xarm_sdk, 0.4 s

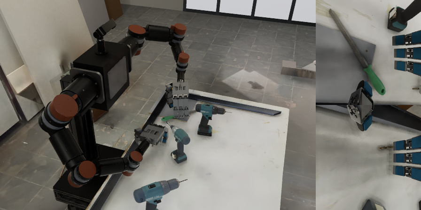R 324 -131 28, -7 3 -100, -59 -81 2, 74, tips -100 -54 143, -121 -143 145, -94 -161 142, -67 -176 139. L 384 186 80, 4 8 -100, 73 -68 -2, 75, tips -103 54 141, -119 147 144, -90 161 142, -58 169 138. Camera 871 -1475 1294, -28 78 -56, 94 34 0
right.set_servo_cartesian([324.4, -130.9, 28.0, 179.0, 4.5, -36.1])
right.set_gripper_position(442)
right.move_thumb(-100.0, -53.7, 142.8)
right.move_index(-121.2, -143.1, 144.7)
right.move_middle(-94.5, -160.7, 141.9)
right.move_ring(-66.6, -176.3, 138.9)
left.set_servo_cartesian([384.2, 185.8, 80.2, -178.7, -5.0, 46.8])
left.set_gripper_position(439)
left.move_thumb(-102.6, 54.3, 141.3)
left.move_index(-119.1, 146.8, 143.8)
left.move_middle(-90.4, 161.5, 142.2)
left.move_ring(-58.1, 168.8, 137.5)

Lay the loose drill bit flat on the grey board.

right.set_servo_cartesian([325.0, -136.4, 28.0, 179.0, 4.5, -36.2])
right.set_gripper_position(461)
right.move_thumb(-99.9, -54.3, 142.5)
right.move_index(-121.2, -143.0, 144.7)
right.move_middle(-94.1, -160.1, 141.8)
right.move_ring(-66.4, -176.0, 138.9)
left.set_servo_cartesian([384.3, 185.9, 79.9, -178.7, -5.1, 46.8])
left.set_gripper_position(450)
left.move_thumb(-102.5, 55.0, 141.0)
left.move_index(-118.9, 146.4, 143.8)
left.move_middle(-90.2, 161.1, 142.2)
left.move_ring(-57.6, 168.1, 137.4)
